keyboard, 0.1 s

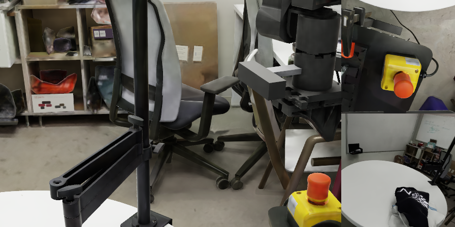R 248 336 700, 1 100 2, -33 -2 94, 0. Camera 523, 0 39 92, 100 0 0

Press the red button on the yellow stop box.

> d1 f13
